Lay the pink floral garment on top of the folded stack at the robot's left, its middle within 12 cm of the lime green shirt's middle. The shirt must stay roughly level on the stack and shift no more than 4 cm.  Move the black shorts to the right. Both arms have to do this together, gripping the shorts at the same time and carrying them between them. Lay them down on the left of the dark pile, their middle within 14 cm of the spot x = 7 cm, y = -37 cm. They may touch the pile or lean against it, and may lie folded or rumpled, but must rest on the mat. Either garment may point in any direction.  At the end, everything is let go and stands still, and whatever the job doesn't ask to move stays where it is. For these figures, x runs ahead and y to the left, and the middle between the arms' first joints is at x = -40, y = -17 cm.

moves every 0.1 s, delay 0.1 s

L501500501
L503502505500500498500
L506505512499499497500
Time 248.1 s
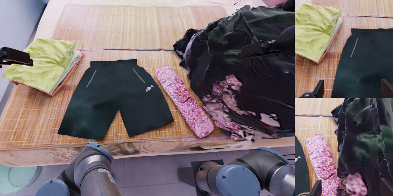C563 R593586334495587549600502508087 L411585319495587549600500510087

L510508520498499495500
L515512529497498493500
L522516538496497491500
L531521547495497489500
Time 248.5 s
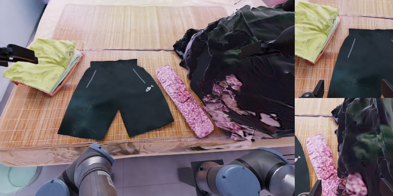C563 R593586334495587549600502508087 L414588324499588547599496511087

L541526554494496487500
L552533560492495487500
L565539564491495486500
L578546567489494487500
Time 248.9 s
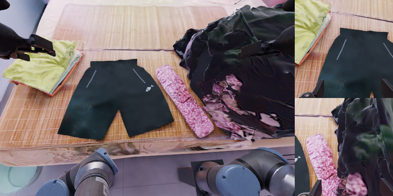C563 R593586334495587549600502508087 L424594337507590543598485515087

L593554566488494487500
L576543550491495491500
L587549547490495492500
L599555542489494493500
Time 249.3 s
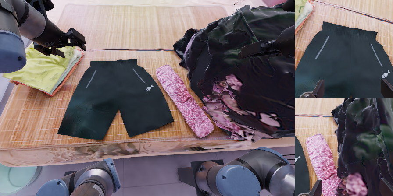C563 R593586334495587549600502508087 L443606352514593535595477521087

L618565539488493493500
L598553529490494495500
L610560522490494495500
L620566513489494496500
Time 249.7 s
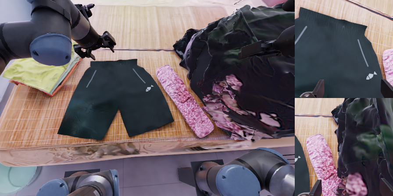C563 R593586334495587549600502508087 L468620361518595527592474528087

L597553508492495497500
L609561500491495498500
L618567490491494499500
L595555490493495500500
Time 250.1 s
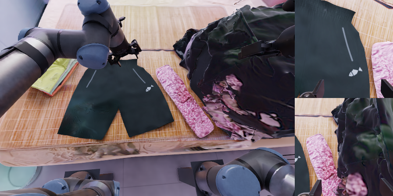C563 R593586334495587549600502508087 L494634363519596520590474534087

L605562481492495500500
L609566471492494501500
L586553475494496500500
L591557467494495501500
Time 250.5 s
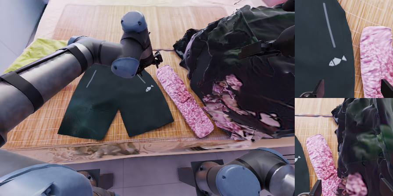C563 R593586334495587549600502508087 L519649359518597515589477540087

L591559460494495501500
L592562454495495502500
L588561450495495502500
L578555452496496502500
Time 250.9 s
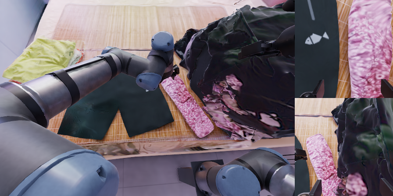C563 R593586334495587549600502508087 L540663349517598511587480545087

L563546458497497502500
L546534468498498501500
L529522479
L517513488
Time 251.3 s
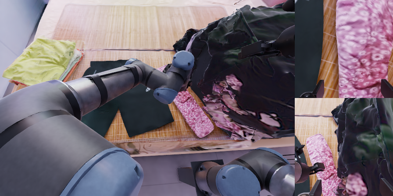C563 R593586334495587549600502508087 L555674340515598508586483547087

L509506494
L505503498
L502501500
hold
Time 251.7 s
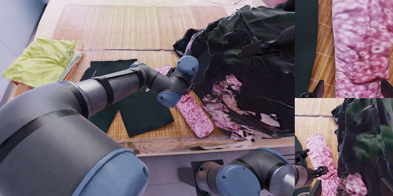C563 R593586334495587549600502508087 L557675338515598508586483548087

hold
L499499501
L498499501
L498499501
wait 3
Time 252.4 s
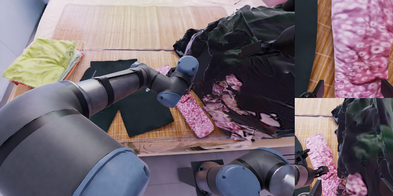C563 R593586334495587549600502508087 L557675339515598508586482547087

hold
hold
L498503497499499500465
L496506496499499500465
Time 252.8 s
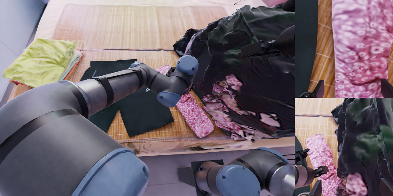C563 R593586334495587549600502508087 L557675339515598508586483547087

L494509495499498500465
L492511495
L492511495500498500477
L492511496500498500492
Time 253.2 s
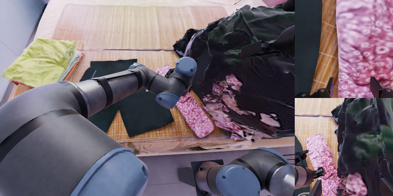C563 R593586334495587549600502508087 L555677337515599508586483549052

L495512497
L497513499
L499514500
L500517501
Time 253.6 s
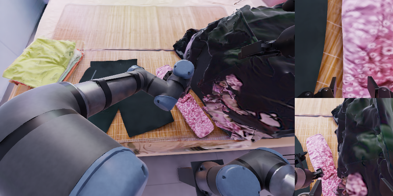C563 R593586334495587549600502508087 L554680337515599508585483550052

L501517501
L501517501
L502517501
L502516501
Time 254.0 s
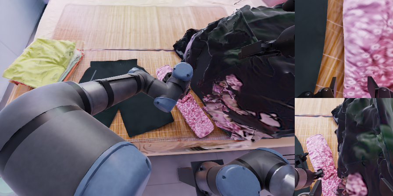C563 R593586334495587549600502508087 L554683337515599508585483550052

L502515501
L502514500
L502513500
L501512500
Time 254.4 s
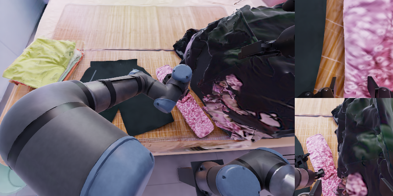C563 R593586334495587549600502508087 L554686337515599508585483550052

L501511500
L501511499
L501511499
L500500500
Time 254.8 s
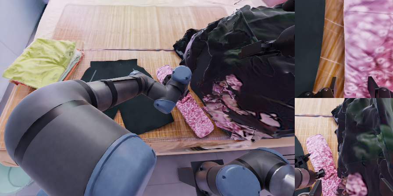C563 R593586334495587549600502508087 L554688338515598508585483550052

L500500500
L499499499
L499498499
L500497500
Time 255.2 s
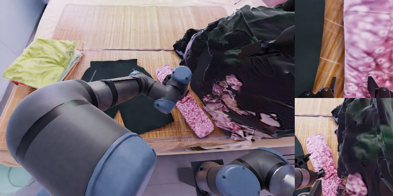C563 R593586334495587549600502508087 L554688337515599508585483550052

hold
L500499501500500500460
L501499501500500500460
L501500501500500500460
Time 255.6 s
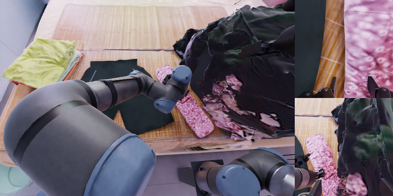C563 R593586334495587549600502508087 L554687337515599508585483550052

hold
L500501500500500500460
L499502499500500500473
L497500497500500500475
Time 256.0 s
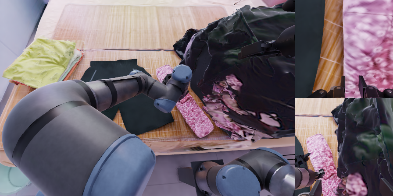C563 R593586334495587549600502508087 L554686338515598508585483550017

L498501497500500500482
L498501497500500500489
L498501498500500500490
L499502498500500500490
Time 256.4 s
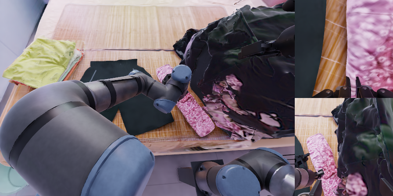C563 R593586334495587549600502508087 L554686337515598509585482550010

L499502499
L499502499
L499502499
L499501499
hold
hold
L500502499
L500502499
L500502499
L500502499
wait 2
L493485499
L487469498
L478446497
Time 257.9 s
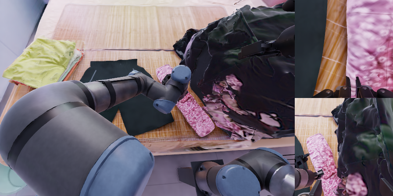C563 R593586334495587549600502508087 L553685337515598508585483550010

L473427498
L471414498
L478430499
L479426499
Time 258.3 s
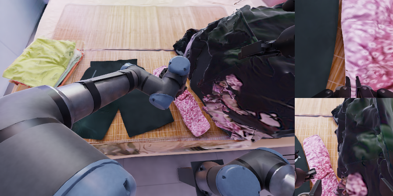C563 R593586334495587549600502508087 L547668336515599508585483550005

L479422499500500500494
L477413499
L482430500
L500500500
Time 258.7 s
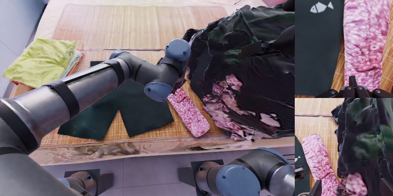C563 R593586334495587549600502508087 L542651336515599508585483550000

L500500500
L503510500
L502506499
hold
